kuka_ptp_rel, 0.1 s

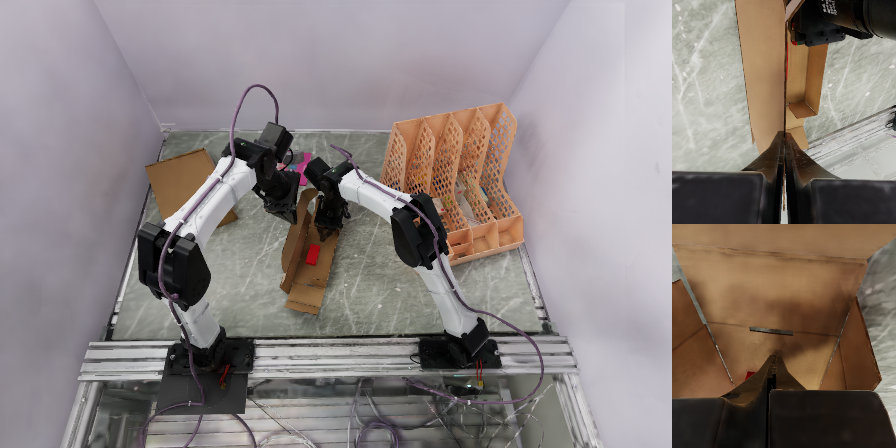R joints 40 139 118 -62 -5 53, 336 34 15, 3 14 -99, -21 -97 -14, 0. L joints -25 99 94 -67 15 -16, 295 108 181, 15 -37 -92, -22 -92 33, 1. Camera -183 45 949, 51 -5 -86, -2 -100 4

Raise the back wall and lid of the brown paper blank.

L: PTP_REL {A1 -0.14, A2 0.04, A3 0.05, A4 -0.04, A5 -0.05, A6 0.08}
L: GRIP(0.0)
